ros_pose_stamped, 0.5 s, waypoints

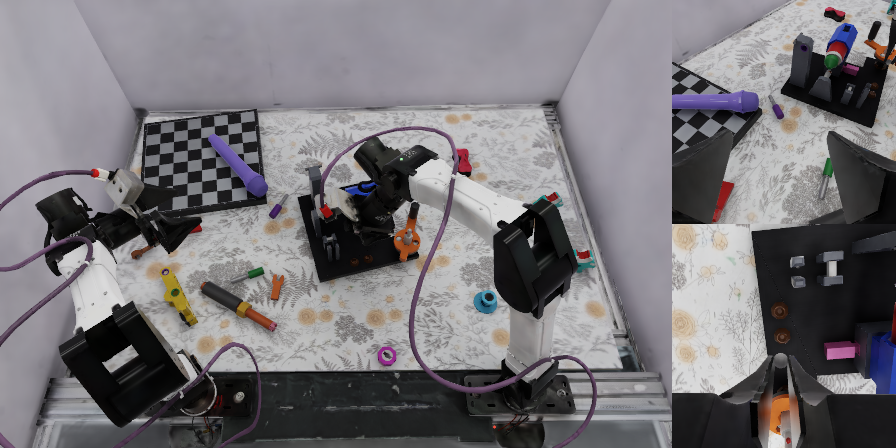R 294 -20 114, -9 50 -86, 99 17 -1, 11. L 300 323 236, 65 -75 -9, -75 -66 1, 80. Camera -181 24 963, 51 2 -86, 0 -100 -2
right_pose: {position: {x: 0.2937, y: -0.0196, z: 0.1140}, orientation: {x: -0.625, y: -0.736, z: -0.165, w: 0.202}}
right_gripper: {position: 0.0109}
left_pose: {position: {x: 0.2997, y: 0.3226, z: 0.2362}, orientation: {x: 0.674, y: -0.302, z: 0.613, w: 0.283}}
left_gripper: {position: 0.0802}

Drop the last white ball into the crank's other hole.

right_pose: {position: {x: 0.3115, y: -0.1257, z: 0.1273}, orientation: {x: -0.762, y: -0.593, z: -0.203, w: 0.162}}
right_gripper: {position: 0.0045}
left_gripper: {position: 0.0796}
